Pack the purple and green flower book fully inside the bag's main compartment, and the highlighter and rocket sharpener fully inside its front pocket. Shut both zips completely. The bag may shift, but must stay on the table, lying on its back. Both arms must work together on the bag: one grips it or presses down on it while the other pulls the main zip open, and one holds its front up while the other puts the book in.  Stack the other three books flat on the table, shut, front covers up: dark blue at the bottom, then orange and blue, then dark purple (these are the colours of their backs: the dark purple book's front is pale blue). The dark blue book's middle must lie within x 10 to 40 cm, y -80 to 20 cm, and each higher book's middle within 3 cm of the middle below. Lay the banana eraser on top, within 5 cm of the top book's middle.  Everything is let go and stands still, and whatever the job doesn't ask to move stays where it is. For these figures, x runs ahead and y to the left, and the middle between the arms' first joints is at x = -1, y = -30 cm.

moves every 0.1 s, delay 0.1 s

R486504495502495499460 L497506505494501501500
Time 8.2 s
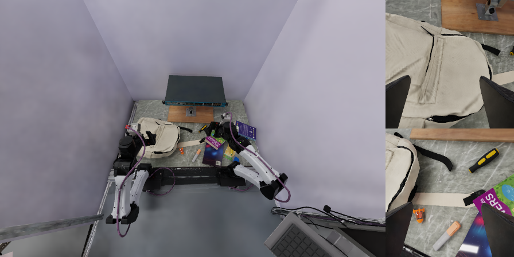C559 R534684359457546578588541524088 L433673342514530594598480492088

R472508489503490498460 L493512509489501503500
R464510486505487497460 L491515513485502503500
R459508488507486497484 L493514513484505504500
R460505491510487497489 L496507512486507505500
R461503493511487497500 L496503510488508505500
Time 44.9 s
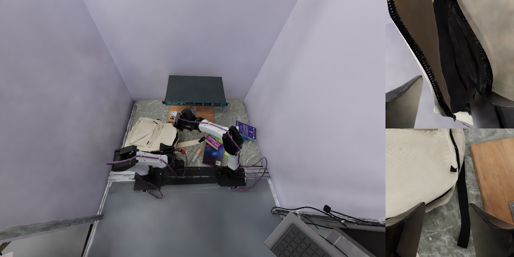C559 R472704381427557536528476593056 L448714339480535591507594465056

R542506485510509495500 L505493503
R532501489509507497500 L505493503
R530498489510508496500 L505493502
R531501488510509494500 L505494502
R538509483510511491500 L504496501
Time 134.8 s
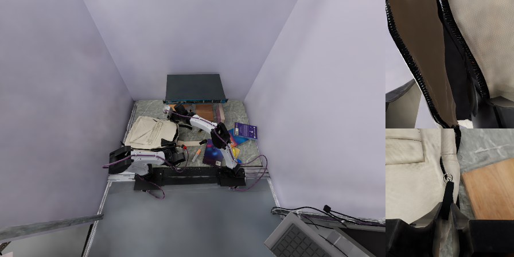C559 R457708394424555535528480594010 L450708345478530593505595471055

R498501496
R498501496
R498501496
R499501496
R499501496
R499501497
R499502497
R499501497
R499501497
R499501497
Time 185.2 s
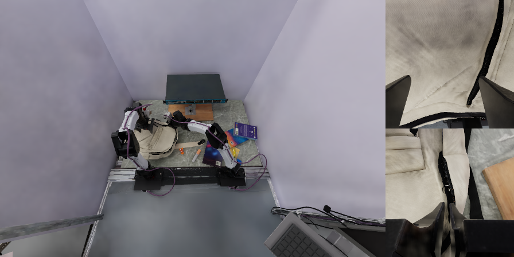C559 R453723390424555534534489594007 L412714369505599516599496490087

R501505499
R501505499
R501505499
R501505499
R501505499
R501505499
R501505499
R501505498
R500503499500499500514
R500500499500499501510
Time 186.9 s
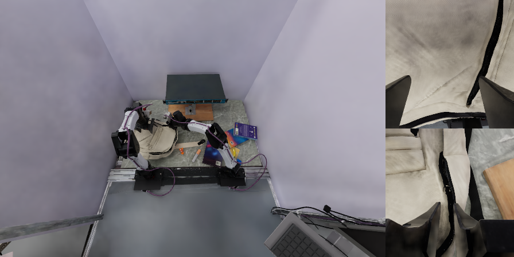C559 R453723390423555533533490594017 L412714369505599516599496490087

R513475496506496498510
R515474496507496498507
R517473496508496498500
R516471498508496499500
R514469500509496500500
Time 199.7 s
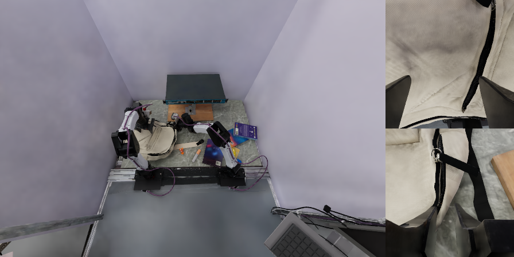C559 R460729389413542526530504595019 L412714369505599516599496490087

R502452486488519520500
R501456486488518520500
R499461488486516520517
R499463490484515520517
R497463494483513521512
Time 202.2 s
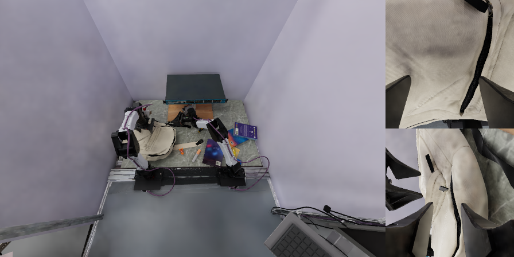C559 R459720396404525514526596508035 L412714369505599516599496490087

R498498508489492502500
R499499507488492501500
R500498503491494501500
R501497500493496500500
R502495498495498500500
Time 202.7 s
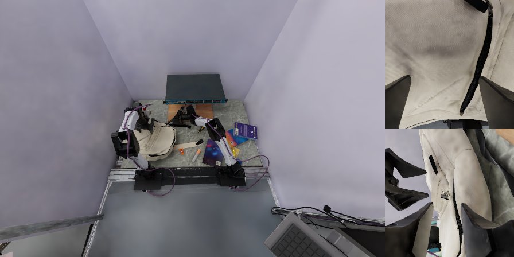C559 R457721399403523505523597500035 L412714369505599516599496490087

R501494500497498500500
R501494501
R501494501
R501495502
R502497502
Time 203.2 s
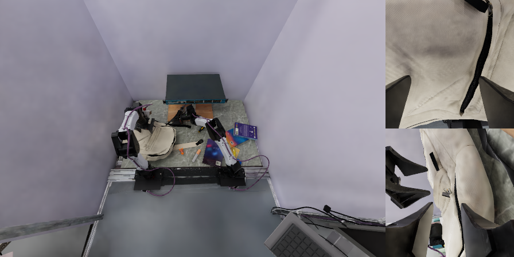C559 R457720398403523502523597498035 L412714369505599516599496490087

R501499501
hold
hold
hold
hold
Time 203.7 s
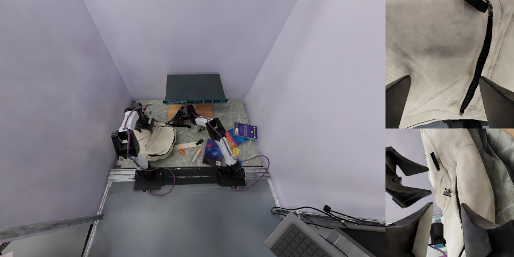C559 R458720399403523502523597497035 L412714369505599516599496490087

R493501498
R487502497
R483503497
R482506496
R481507494
R485506494
R487505496
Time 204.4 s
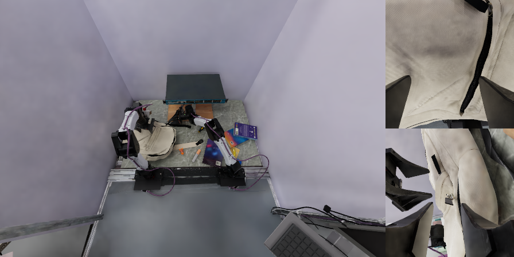C559 R454720398403522501522597497035 L412714369505599516599496490087

R489504498
R488504499
R486506498
R487506497
R490506497
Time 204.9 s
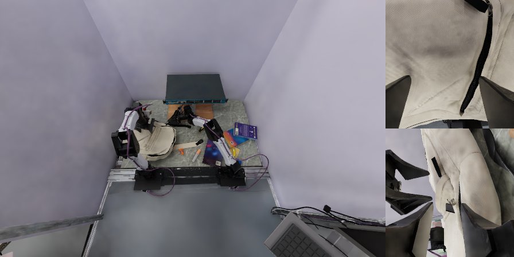C559 R451721398402522501522598498035 L412714369505599516599496490087

R493505497
R495504498500502499465
R495503499500502499465
R496503499500501499478
R497502498500501499490
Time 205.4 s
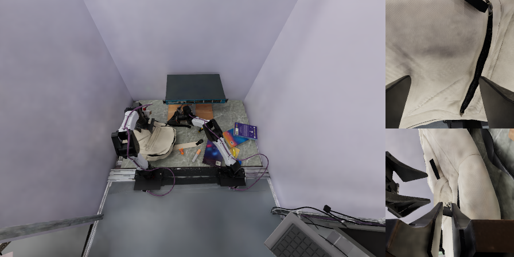C559 R450722398403523502523597498011 L412714369505599516599496490087

R497502498500501500490
R498502498500500500490
R498501498
R499501498
R500501498
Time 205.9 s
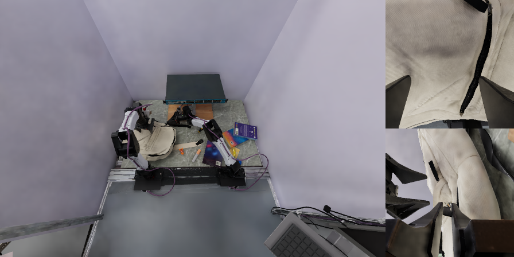C559 R449722398403523503523597498011 L412714369505599516599496490087

R500501498
R500501498
R500501498
R500501498
hold
hold
R500501498
R500501498
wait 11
L497507494500499500500
L494514487500498500500
L494524486
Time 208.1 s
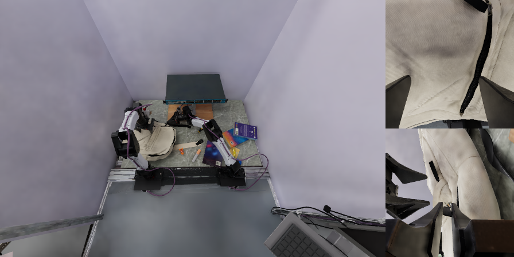C559 R449722398403523503523597498011 L412715368505599515599496490087

L493526489501497500500
L495529497
R500498499 L497533501
R505496498506505499490 L498526501
R510494497513510499490 L498519501
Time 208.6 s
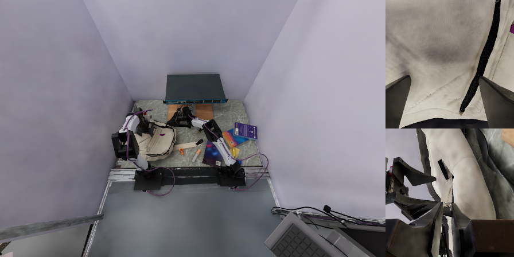C559 R449725398403524504524597497011 L412723365505599516600496492087

R514489496519514498490 L498514501
R512469496527514500491 L498513501
R511462496532513499491 L498513501
R511466495534513497491 L498513501
R515471492534511495491 L498513501
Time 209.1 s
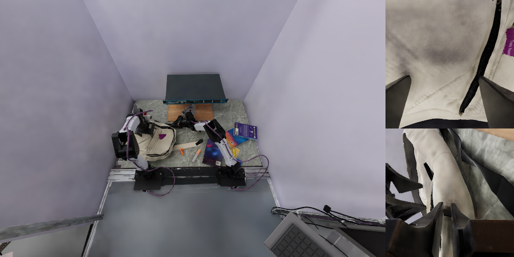C559 R457729395408530524531595504010 L411724365505599516600497492087

R517472490534509493491 L498513501
R519473484534503491491 L498513501
R519473480534499490491 L498513501
R516473475534495489491 L499513501
R513474472534493488491 L499513501
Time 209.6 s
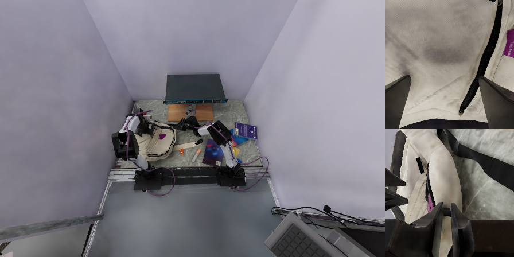C559 R466727389414530541543585529010 L411724365504599516600497492087

R508475469535492488491 L499513501
R506472469537492488491 L499513501
R503471471539491489491 L499513501
R502470475539492490491 L499513501
R500471488533494494490 L499513501
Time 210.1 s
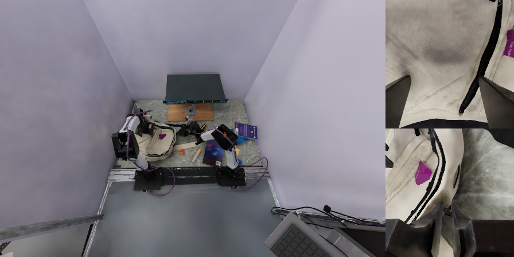C559 R470726374415534539551567554011 L411724365504599516600497492087

R499472493532495494490 L499513501
R499473497531495495490 L499513501
R500473498529496495490 L499513501
R501474499526497496490 L499513501
R502475503524499497490 L499513501
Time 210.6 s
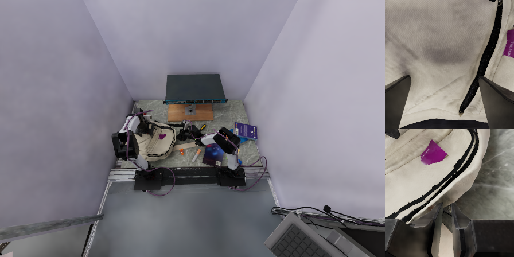C559 R469724365413533536549548573011 L411724365504599516600497492087

R503477504521500498490 L499513501
R504479505520501498490 L499513501
R504479506519501498490 L499513501
R505479507519502498490 L499513501
R505480508518502498490 L499513501
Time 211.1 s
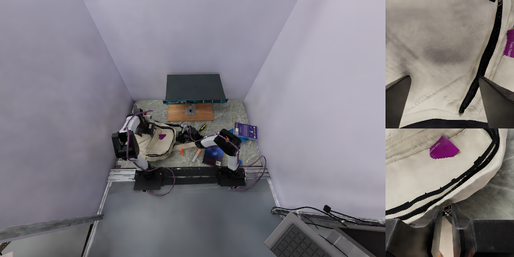C559 R468723360412532535545538581011 L411724365504599516600497492087

R506481511516503499490 L499513501
R507481514514504499490 L499513501
R507482516513505500490 L499513501
R507482516512505500490 L499513501
R508483516511505500490 L499513501
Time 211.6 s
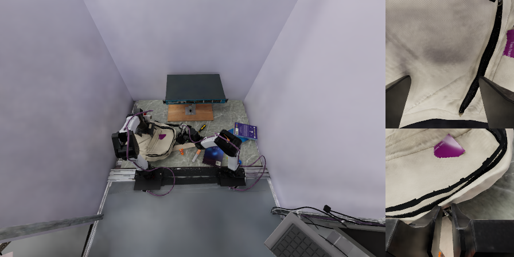C559 R468723359411531534544533584011 L411724365504599516600497492087

R508483516511505500490 L499513501
R507484515510505500490 L499513501
R507489515509505499490 L499513501
R507494515507505499490 L499513501
R506495513506505499490 L499513501
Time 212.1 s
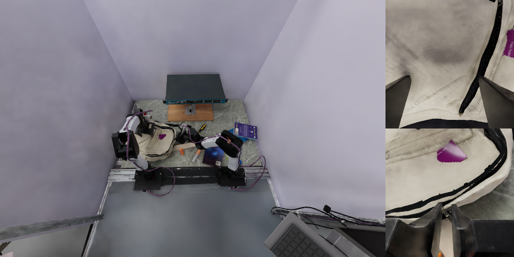C559 R468720358411529535543529586011 L411724365504599516600497492087

R506495513504505500490 L499513501
R506496513504505500490 L499512501
R506496513503505500490 L499513501
R506496513503505500490 L499513501
R502497502507503498490 L499513501
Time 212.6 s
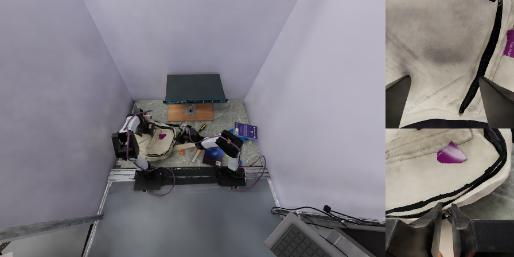C559 R468719358411528535542527587011 L411724365504599516600497492087

R497498491512501496490 L499513501
R495498481517499493490 L499513501
R495499474520497492490 L499513501
R495500467517494492490 L499513501
R495502465514494493490 L499513501
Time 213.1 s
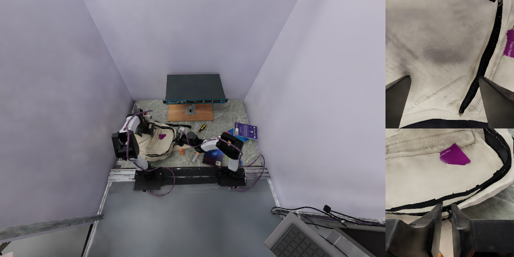C559 R466718353412526539543511590010 L411724365504599516600497492087

R494504465508495494491 L499513501
R491504463502495497494 L499513501
R487504461498495498495 L499513501
R484503459497495499500 L499513501
R481503458497495499500 L499513501
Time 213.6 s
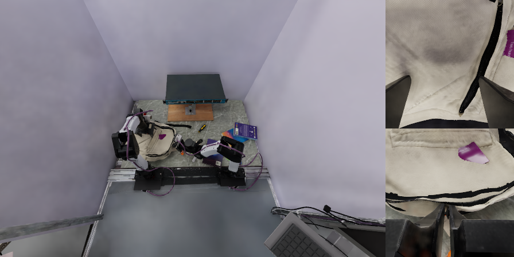C559 R464718342412526538539497592005 L411724365504599516600497492087

R478501458496495500496 L499513501
R474499460496495501496 L499513501
R471498462496495501496 L499513501
R465498467496495500496 L499513501
R459500471496495500496 L499513501
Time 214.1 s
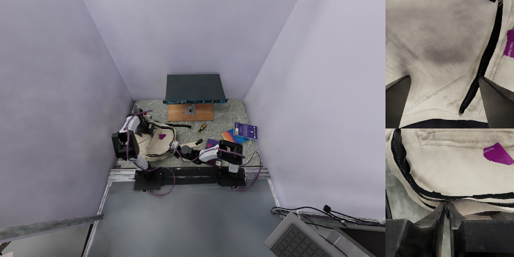C559 R459718330411527536536496593005 L411724365504599516600497492087

R454500478496495501496 L499513501
R451497484497496502496 L499512501
R450492490497497503496 L499512501
R449490494497498504496 L499513501
R450490498497498505496 L499513501
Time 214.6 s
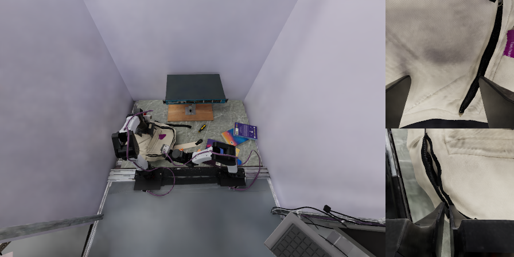C559 R446720323410532530530496595005 L411724365504599516600497492087

R452492500497499505496 L499513501
R463493501497499505496 L499513501
R467494501498500504496 L499513501
R470494501498500504496 L499513501
R468494502497500504496 L499513501
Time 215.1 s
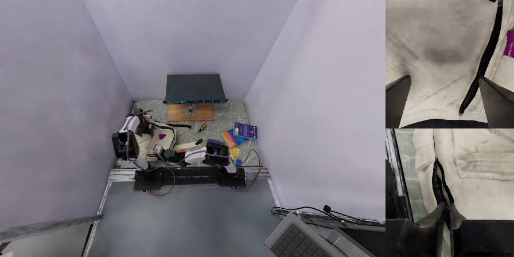C559 R435719322409532528529496596005 L411724365504599516600497492087

R470495502498500504496 L499513501
R473496502498500504496 L499512501
R478496502498500504496 L499513501
R479496502498500504496 L499513501
R479497502498500504496 L499513501
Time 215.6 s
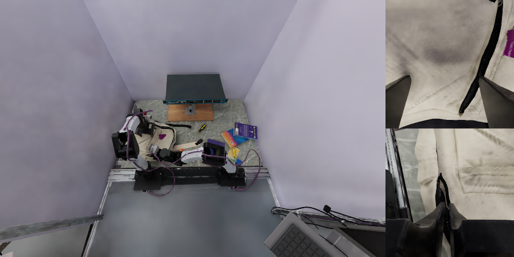C559 R429718323409532528528496596005 L411724365504599516600497492087

R478497502498500504496 L499513501
R477497502498500504496 L499513501
R479497503498500504496 L499513501
R482496503498500504496 L499513501
R485497503498500504496 L499513501
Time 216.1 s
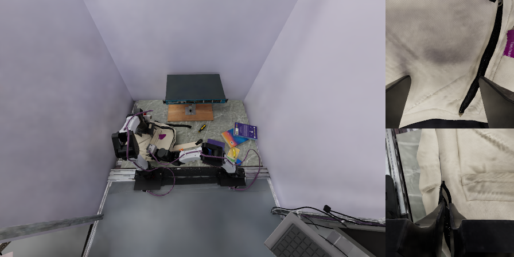C559 R426718323409532527528496596005 L411724365504599516600497492087

R487497502498500504496 L499513501
R487497501498500504495 L499513501
R487497501498500504496 L499513501
R488497501498500504496 L499513501
R492497501498501503496 L499512501
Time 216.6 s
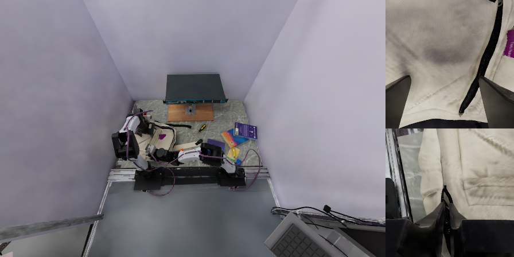C559 R424719322409531527527496596005 L411724365504599516600497492087

R496496500498501503496 L499513501
R498495500498501503496 L499513501
R499496500498501503496 L499513501
R499496500 L499513501
R499497500 L499513501
